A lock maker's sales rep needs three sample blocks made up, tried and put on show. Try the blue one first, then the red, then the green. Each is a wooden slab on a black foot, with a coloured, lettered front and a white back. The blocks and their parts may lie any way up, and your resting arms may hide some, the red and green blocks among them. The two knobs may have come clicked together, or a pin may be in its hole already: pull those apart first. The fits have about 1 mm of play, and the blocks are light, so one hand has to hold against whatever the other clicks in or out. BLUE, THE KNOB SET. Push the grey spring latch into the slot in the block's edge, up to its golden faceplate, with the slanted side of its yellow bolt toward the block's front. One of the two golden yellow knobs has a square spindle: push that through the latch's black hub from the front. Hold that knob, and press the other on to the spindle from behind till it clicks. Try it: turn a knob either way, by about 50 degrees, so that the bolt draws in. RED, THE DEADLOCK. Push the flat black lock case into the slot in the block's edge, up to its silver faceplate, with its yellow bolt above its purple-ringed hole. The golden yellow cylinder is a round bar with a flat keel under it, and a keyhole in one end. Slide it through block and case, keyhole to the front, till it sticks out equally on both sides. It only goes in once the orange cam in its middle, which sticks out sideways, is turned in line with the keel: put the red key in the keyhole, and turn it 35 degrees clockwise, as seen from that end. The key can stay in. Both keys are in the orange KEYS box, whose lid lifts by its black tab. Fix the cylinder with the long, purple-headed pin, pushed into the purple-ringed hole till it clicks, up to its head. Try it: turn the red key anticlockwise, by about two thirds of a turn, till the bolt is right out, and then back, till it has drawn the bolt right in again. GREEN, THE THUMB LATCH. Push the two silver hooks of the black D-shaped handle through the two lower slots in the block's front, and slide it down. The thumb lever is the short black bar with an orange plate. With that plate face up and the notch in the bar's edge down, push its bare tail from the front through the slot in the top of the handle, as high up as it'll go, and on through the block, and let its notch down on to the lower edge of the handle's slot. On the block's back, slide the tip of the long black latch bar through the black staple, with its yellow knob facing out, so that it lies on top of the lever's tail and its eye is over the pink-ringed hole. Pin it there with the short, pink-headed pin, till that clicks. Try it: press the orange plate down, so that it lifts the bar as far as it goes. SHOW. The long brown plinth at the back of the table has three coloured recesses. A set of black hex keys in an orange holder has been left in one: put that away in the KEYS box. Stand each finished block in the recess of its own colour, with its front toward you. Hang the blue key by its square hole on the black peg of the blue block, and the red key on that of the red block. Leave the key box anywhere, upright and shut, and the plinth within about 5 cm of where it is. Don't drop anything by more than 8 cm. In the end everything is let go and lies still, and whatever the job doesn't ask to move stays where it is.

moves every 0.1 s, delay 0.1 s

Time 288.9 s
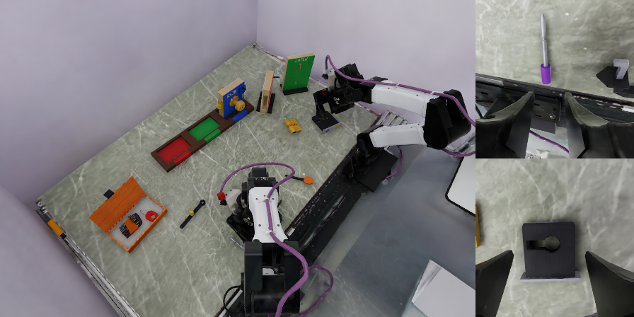C557 R587722447472580553589501545090 L510723317475596489564525573038

L499501498
hold
hold
hold
hold
